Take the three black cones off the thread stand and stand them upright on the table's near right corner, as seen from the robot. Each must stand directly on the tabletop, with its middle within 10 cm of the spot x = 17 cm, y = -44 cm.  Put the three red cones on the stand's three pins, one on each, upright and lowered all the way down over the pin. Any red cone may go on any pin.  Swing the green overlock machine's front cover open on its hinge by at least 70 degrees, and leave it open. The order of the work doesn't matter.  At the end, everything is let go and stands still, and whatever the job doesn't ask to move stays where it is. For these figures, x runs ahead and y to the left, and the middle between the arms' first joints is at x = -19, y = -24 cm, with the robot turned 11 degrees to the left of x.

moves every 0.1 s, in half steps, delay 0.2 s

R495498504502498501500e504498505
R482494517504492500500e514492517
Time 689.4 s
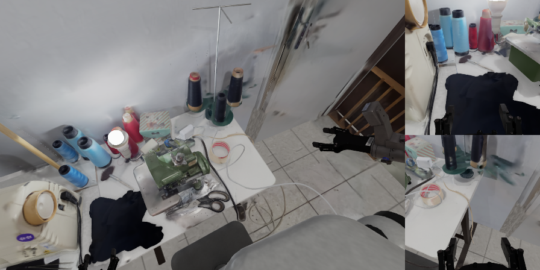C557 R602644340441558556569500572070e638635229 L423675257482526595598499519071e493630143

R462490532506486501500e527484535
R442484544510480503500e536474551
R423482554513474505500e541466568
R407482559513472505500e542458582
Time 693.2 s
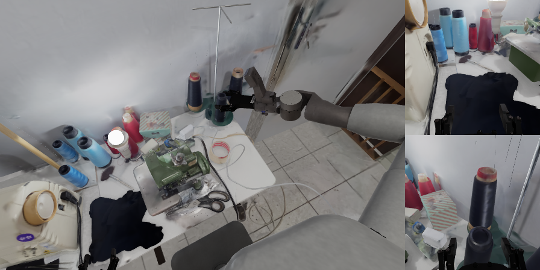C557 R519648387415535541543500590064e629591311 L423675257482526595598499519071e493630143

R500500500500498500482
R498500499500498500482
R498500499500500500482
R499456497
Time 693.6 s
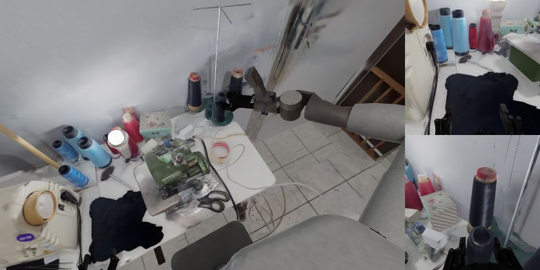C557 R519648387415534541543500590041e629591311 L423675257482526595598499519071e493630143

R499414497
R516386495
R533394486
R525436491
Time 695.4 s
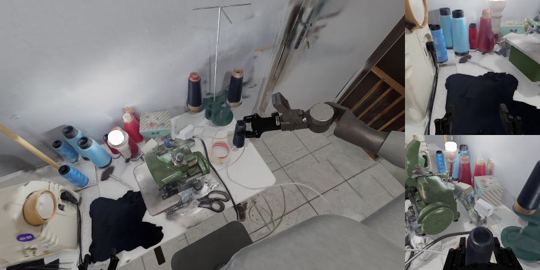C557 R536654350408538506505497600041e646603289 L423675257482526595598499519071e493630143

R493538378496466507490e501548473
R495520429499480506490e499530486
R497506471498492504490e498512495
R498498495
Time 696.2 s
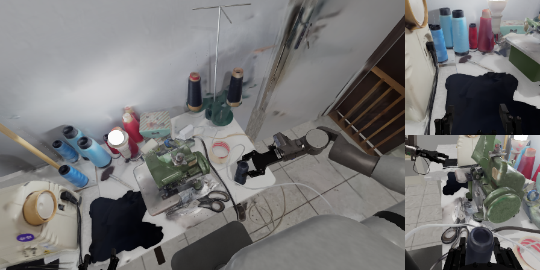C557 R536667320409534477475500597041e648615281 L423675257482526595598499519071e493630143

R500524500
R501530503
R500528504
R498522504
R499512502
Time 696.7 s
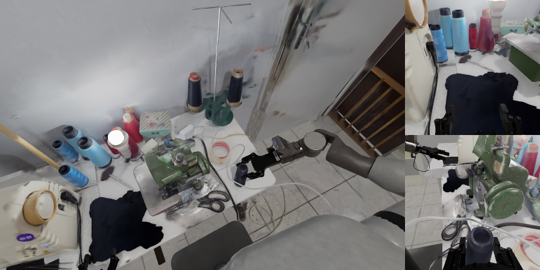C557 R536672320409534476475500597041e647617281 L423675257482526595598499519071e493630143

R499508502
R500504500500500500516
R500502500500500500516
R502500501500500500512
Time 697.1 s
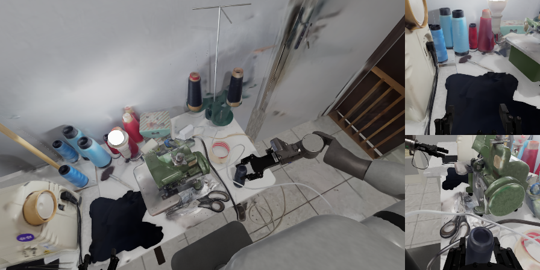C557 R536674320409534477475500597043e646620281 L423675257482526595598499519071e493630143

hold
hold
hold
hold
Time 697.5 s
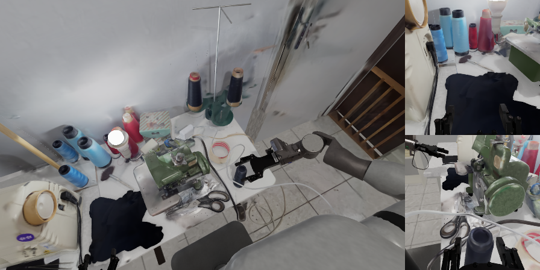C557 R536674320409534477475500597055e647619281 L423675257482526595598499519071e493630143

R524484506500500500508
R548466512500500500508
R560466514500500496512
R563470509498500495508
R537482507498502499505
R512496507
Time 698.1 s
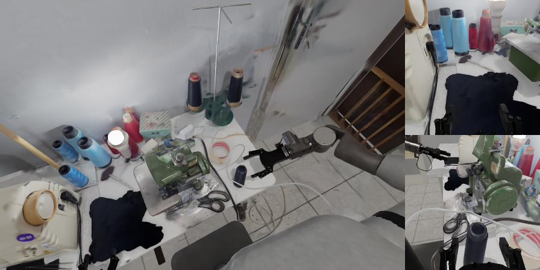C557 R545667322409534476474500597066e649613280 L423675257482526595598499519071e493630143

hold
hold
hold
hold
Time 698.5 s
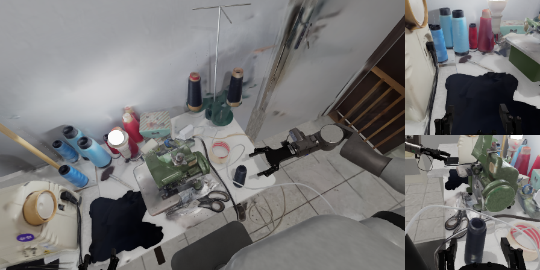C557 R548665323409534477475500597069e650614276 L423675257482526595598499519071e493630143

R496500503e500502500
R491496513501506503500e498506499
R484490530499514506500e498510499
R475486541498520508500e496514500
R468482555499524511500e495520502
R464474567497528514500e491524504
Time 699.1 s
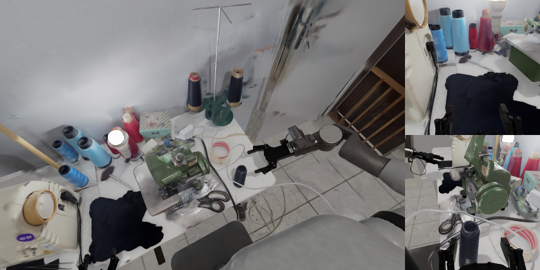C557 R546664327407531483482500598069e649616276 L423675257482526595598499519071e493630143

R461472577497532514500e490528506
R461470586497536514500e486532509
R457468588493536517500e483534514
R456468590491536516500e480536521
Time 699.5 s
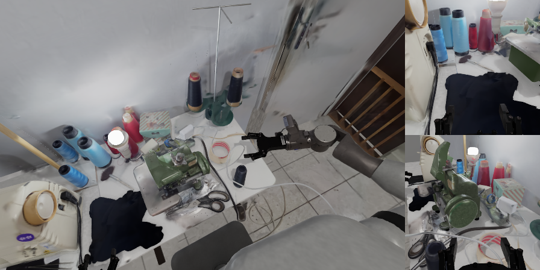C557 R539660342403523504504502600069e647621277 L423675257482526595598499519071e493630143

R455470592490536515500e475536525
R452468588490536515500e472536530
R450472584489534512500e467532536
R447472576489530508500e463528544
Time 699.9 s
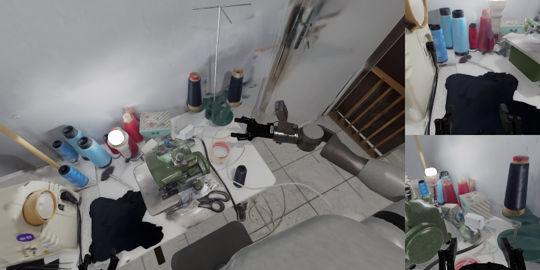C557 R530655362406514530531512594069e643627281 L423675257482526595598499519071e493630143

R444474570490528506500e460524549
R440474561491526504500e458518552
R438478551489522499500e454512555
R440476543491520495500e453504557
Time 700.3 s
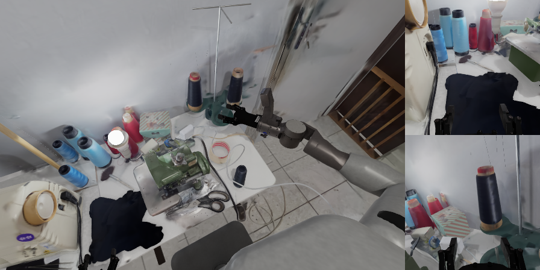C557 R521652378415513551552522582069e636633290 L423675257482526595598499519071e493630143

R442474537495518493500e454494559
R444476529497516489500e455486558
R451474523499514486500e456480556
R458472518502512483500e459476551
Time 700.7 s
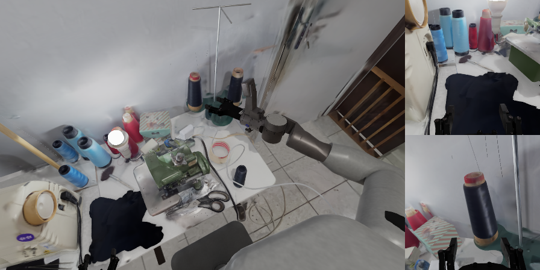C557 R510650387425521562566525571069e627633301 L423675257482526595598499519071e493630143

R467470519505512482500e461472547
R474470515505512482500e465468543
R482468513507512483500e468466537
R487468511509510484500e474468531
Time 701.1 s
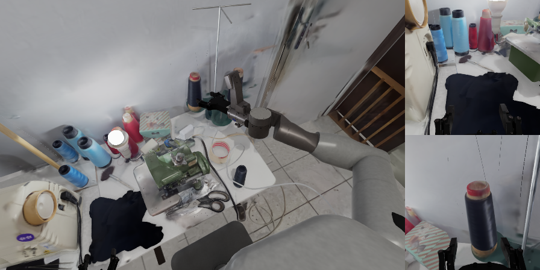C557 R503647391435530570576516563069e619629310 L423675257482526595598499519071e493630143

R489472508509508484500e478472524
R493476505507506488500e482476520
R495480504505504491500e488480514
R498488504504502493500e493488508
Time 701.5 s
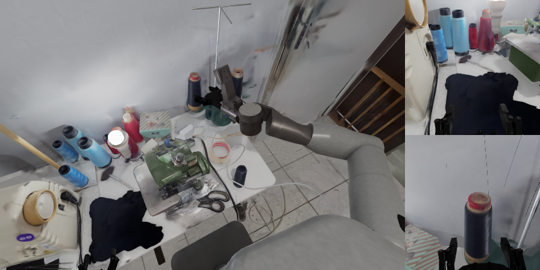C557 R502642393445534576582504558069e614623316 L423675257482526595598499519071e493630143

R499492502e498494504
R502498501
hold
hold
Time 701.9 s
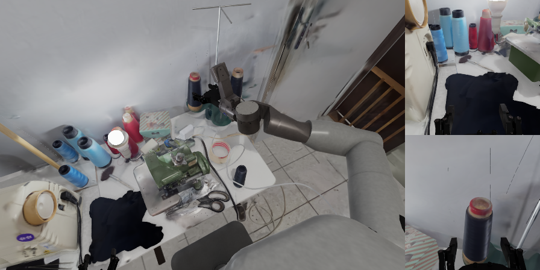C557 R501640393447534577582500557069e612621318 L423675257482526595598499519071e493630143

hold
R494502511
R488506518
R484510521
R483510523
R483510523
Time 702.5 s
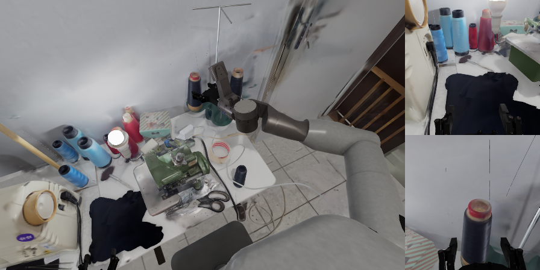C557 R500641396447534578583500556069e611621319 L423675257482526595598499519071e493630143

R486506517
R486506517
R482506520
R481508522
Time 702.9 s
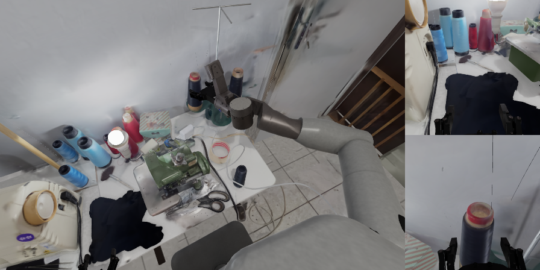C557 R498643400447535578583499556069e607622320 L423675257482526595598499519071e493630143

R481508522
R483508523
R485506519
R491502509501500503468
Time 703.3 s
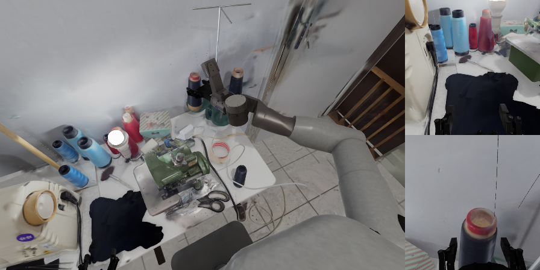C557 R494646405447535578583499556069e603622321 L423675257482526595598499519071e493630143

R495498502501500503468
R498500499500500500480
R498502499500500500482
R498502499500500500482
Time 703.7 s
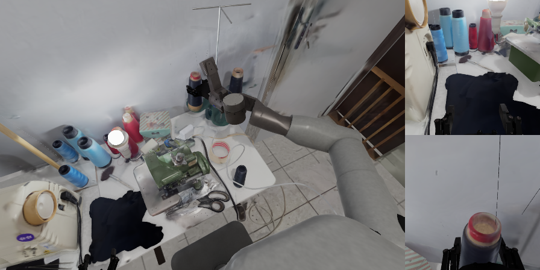C557 R493646407447534578583500556056e601622322 L423675257482526595598499519071e493630143

R498502499500500500482
R498460499
R498418499
R499382502
R500378504
R512392486503492504490
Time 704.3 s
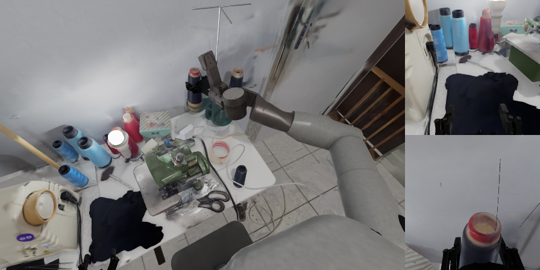C557 R493637406448536577583500556056e601620323 L423675257482526595598499519071e493630143

R522402464503484504490
R539418448502478501490
R545424438502474501490
R552428437504474502490
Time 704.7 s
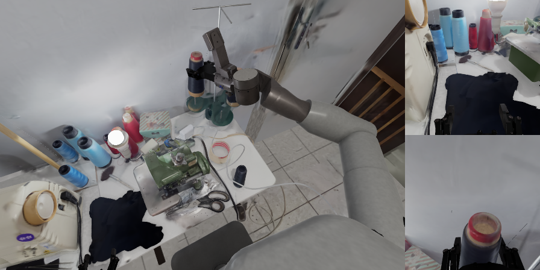C557 R496619401441535572578501563056e607613322 L423675257482526595598499519071e493630143

R553428436504472502490
R533456464502484501490
R515478494
R499496497
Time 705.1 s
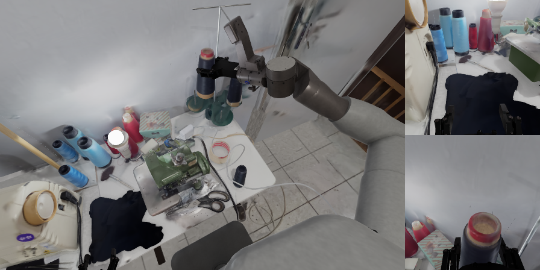C557 R504607388428535560564501577056e621608317 L423675257482526595598499519071e493630143

R499496497
R499496497
R501496498
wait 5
R502502501e501498498
R507506504503498499490e510494494
R515516506505496498490e520490488
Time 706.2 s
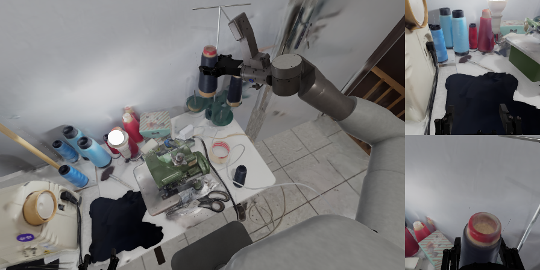C557 R505605388427534560563500577056e623607315 L423675257482526595598499519071e493630143

R527528510506496497490e529484479
R538538509507494495490e539480471
R552548505507490495490e546480461
R565558501507486495490e551482452
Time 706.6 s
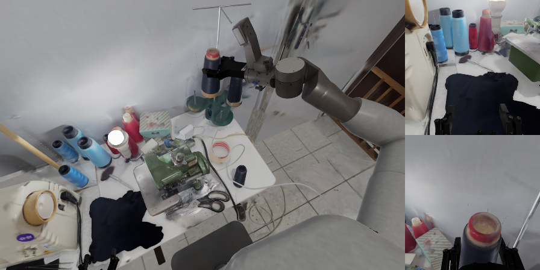C557 R509608388425533558560497580056e627604312 L423675257482526595598499519071e493630143

R577572492507486492490e553484444
R587582479505484491490e554486438
R591590458502478492490e553492431
R596598440499476493490e549498426
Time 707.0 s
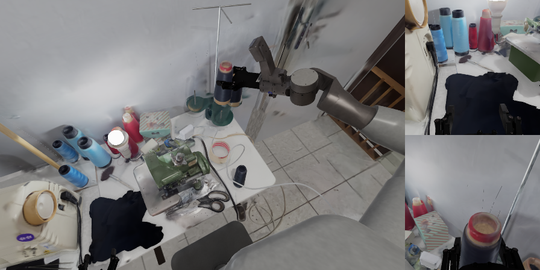C557 R523623385419533549548489587056e638601301 L423675257482526595598499519071e493630143

R597606421496474495490e545506422
R591612399491472495490e538510421
R583612384488472496490e533520422
R569592373490470501490e525526425
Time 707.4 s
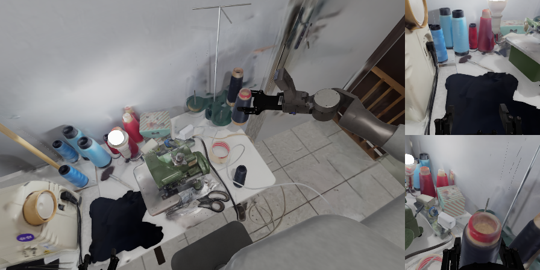C557 R539640371412536532530488595056e647601288 L423675257482526595598499519071e493630143

R555582368489470503490e519528431
R545574370489472503490e514528437
R531560380490476506490e509526446
R521546398492480507490e505522457
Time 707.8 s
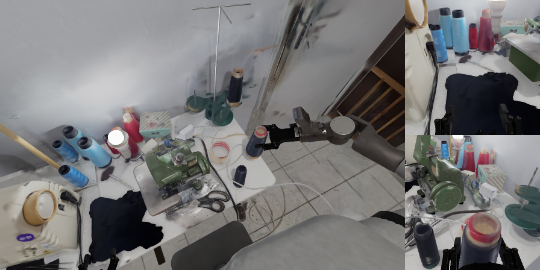C557 R553659344408538508507495600056e652606274 L423675257482526595598499519071e493630143

R514532423494484506490e503518470
R508518456496492503490e501512482
R502508483e499504493
R499502493
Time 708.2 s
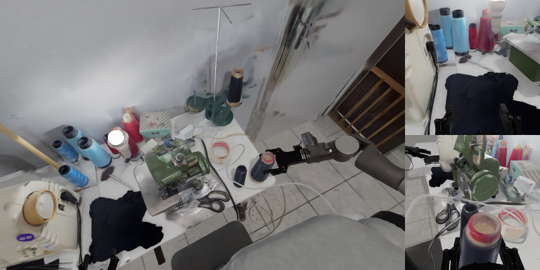C557 R557668325406535494493500600056e653610265 L423675257482526595598499519071e493630143

hold
hold
hold
R500512500
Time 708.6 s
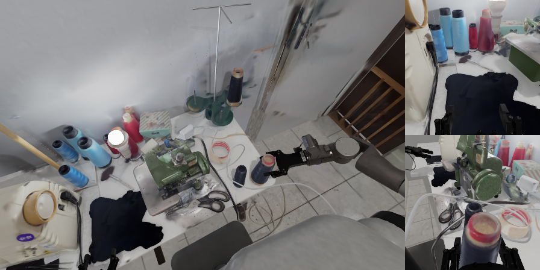C557 R557668324406534493493500600056e653610265 L423675257482526595598499519071e493630143

R500520500
R503520499e499476531
R502512501e499472531
R502512496498498499514
R501506498498498499514
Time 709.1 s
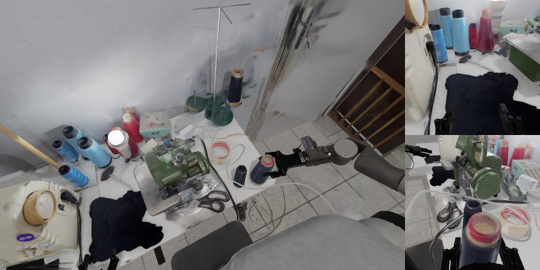C557 R557671324406534494493499600056e653608267 L423675257482526595598499519071e493630143

R500504500500500500511
R501504498
R503504499
hold
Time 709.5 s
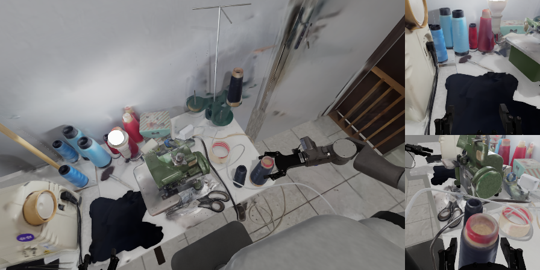C557 R557671324406534493492500600068e653606270 L423675257482526595598499519071e493630143

hold
R525484500
R551466503
R561456513
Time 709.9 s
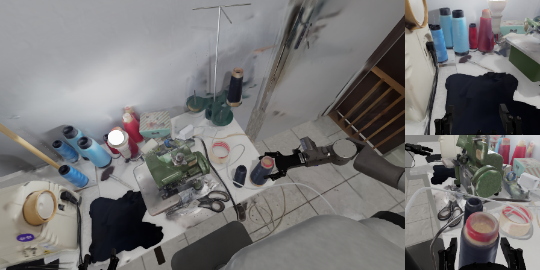C557 R558671323406534491491500600068e653606268 L423675257482526595598499519071e493630143

R561456513e505480469
R536474508e504478488
R513498500
R503500499
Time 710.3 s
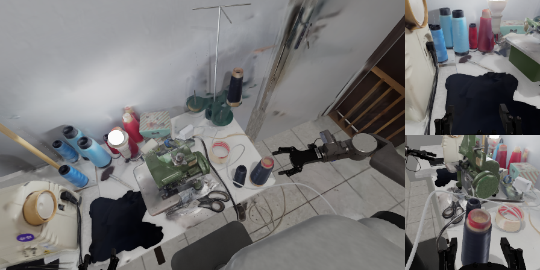C557 R568663324406533493492500600068e654605261 L423675257482526595598499519071e493630143

hold
hold
R499496522499504497500e499500511
R495492577498512495500e496498541
R484480648499524490500e488494580
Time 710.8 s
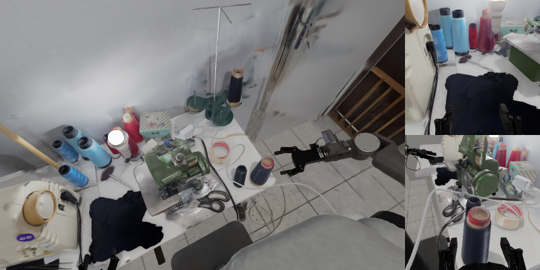C557 R569663326406535494494501600068e653604265 L423675257482526595598499519071e493630143

R469462704502534488500e478490608
R453440729505538487500e463486623
R439420731504538488500e448482629
R426408708504536493500e439482621
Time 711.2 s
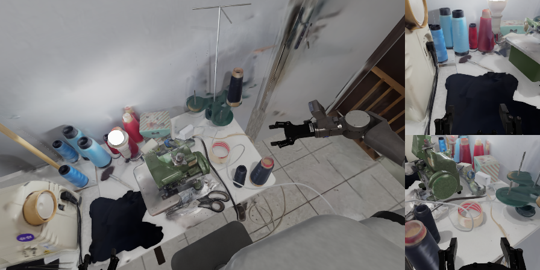C557 R566658358410541512514502599068e650602278 L423675257482526595598499519071e493630143

R424412670501532498500e435480603
R433418623501524498500e442480578
R456446572501514498500e461488547
R479474527e482496520
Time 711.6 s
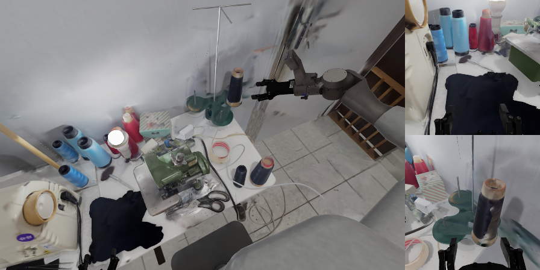C557 R553642398418545535540501592068e640599300 L423675257482526595598499519071e493630143

R496494507
hold
hold
hold
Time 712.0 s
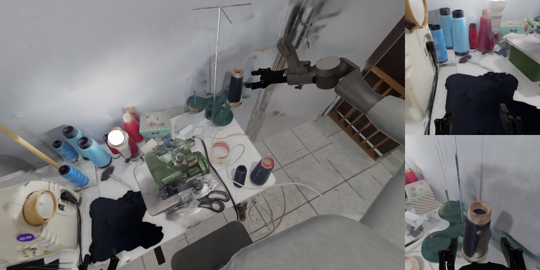C557 R549637404420545539543500590068e635598305 L423675257482526595598499519071e493630143

R490506506
R481510510
R474514511
R475516512
R476518510
R483514507
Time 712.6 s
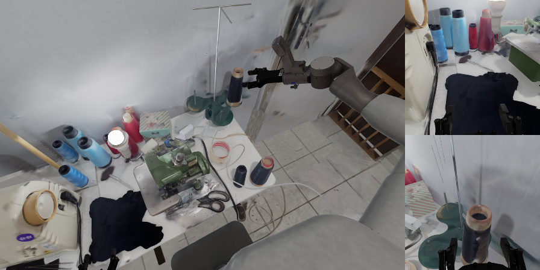C557 R545638406420545539544500590068e633598307 L423675257482526595598499519071e493630143

R483514507
R481514510
R476516510
R476516510
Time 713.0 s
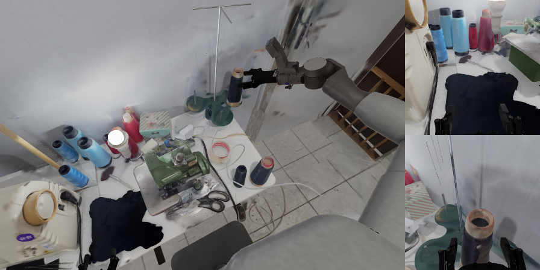C557 R541641408420545539544500590068e630598310 L423675257482526595598499519071e493630143

R476518510
R482514508
R492508502500498500466
R499504502500500500466
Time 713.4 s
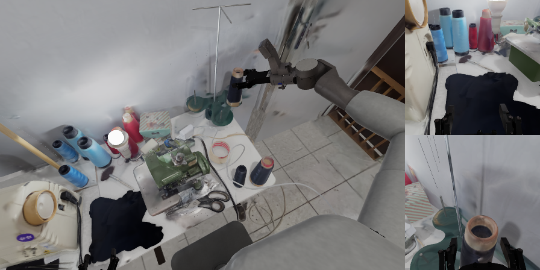C557 R536643410420545539544500590068e627598313 L423675257482526595598499519071e493630143

R500504500500500500478
R501504498500500500483
R499504497500500500483
R499504497500500500483
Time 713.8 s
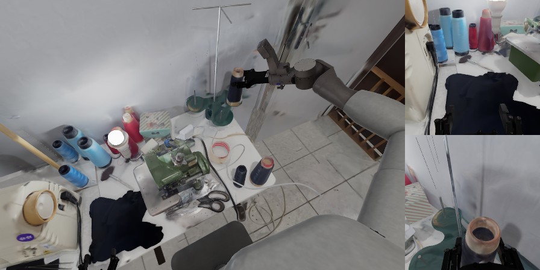C557 R536644410420545539543500590053e626598314 L423675257482526595598499519071e493630143

R501462498
R501418498
R498382504
R495374504
